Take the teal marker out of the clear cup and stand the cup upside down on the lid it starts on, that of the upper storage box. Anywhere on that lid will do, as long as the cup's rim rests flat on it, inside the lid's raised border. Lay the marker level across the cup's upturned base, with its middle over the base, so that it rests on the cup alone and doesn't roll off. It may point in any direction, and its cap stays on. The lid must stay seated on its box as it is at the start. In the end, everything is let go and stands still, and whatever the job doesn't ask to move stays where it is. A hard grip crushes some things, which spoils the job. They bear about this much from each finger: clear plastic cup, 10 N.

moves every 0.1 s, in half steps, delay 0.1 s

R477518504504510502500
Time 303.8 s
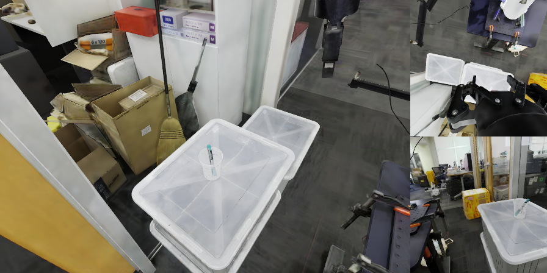C544 R569564366516598490460498408089e635469285

R452538508508518506500
R431554513512526508500
R437552508509524508500
R434554508510526509500
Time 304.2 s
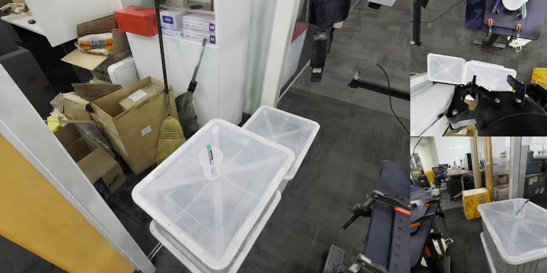C544 R564568368513599493454500411089e633470287

R431554511512528511500
R424558511515532511500
R438548507510526509500
R435550507510526509500
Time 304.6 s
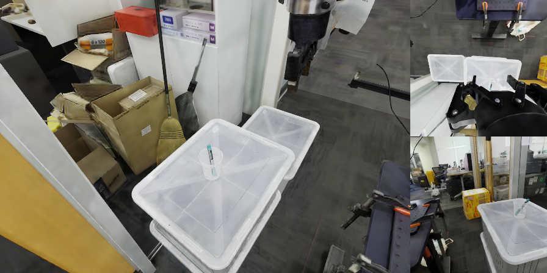C544 R555576370509600498443504418089e628471290

R431552511510528509500
R425558513512532511500
R438548510510526509500
R435550510510526509500
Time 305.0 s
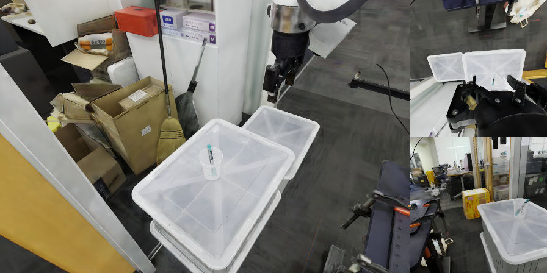C544 R545583371505600503433506426089e622472293

R431552513512528511500
R423556517513532510500
R438546516511526507500
R434548518511526507500
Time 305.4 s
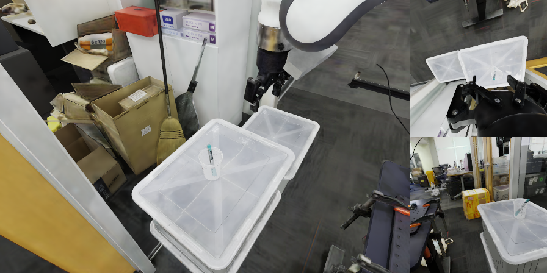C544 R536591372501600508423505436089e616474295

R430548525514526507500
R422554528518530509500
R434544524514524507500
R432550525514524507500
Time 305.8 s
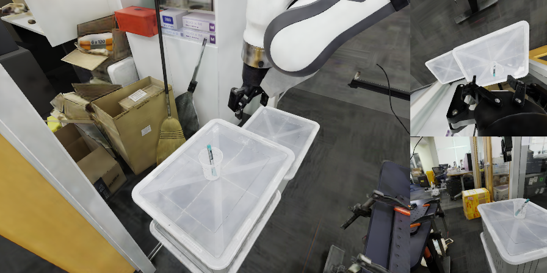C544 R527598373498599513415505447089e609478298

R429550528514526507500
R423556533516530507500
R436546530515524506500
R435552531515524506500
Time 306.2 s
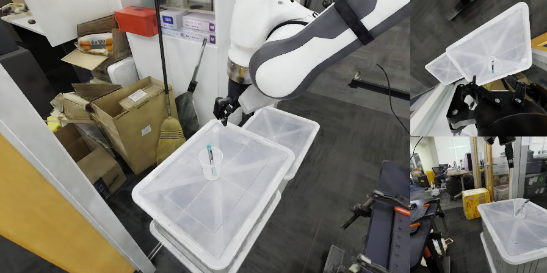C544 R518606374496598519409504459089e602482301

R432554533515526506500
R427560537516528507500
R440548534514520504500
R443556535514518504500
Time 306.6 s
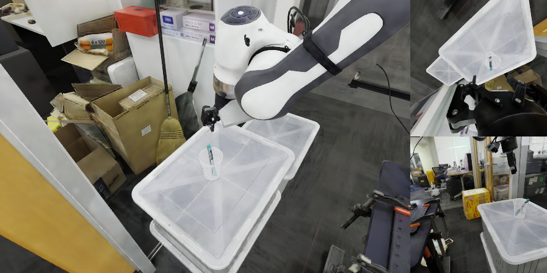C544 R510614376495597524404503471089e593488302

R444562539514518504500
R445566543514520504500
R455556537511514504500
R463552536510510502500
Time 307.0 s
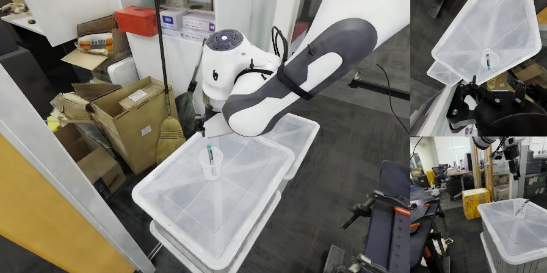C544 R503622379496596529402502480089e585495303

R471546534510508502500
R476540533507506502500
R477536529507504502500
R479530525507504502500
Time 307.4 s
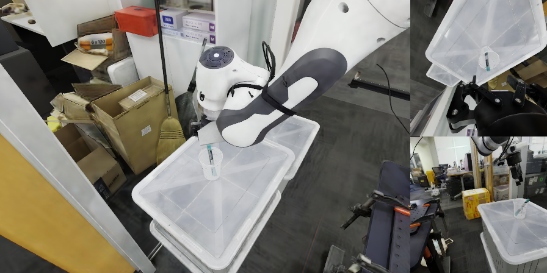C544 R500629381496595531401501483089e580502304

R481526524507504502500
R484522521506504501500
R485520520
R485520520
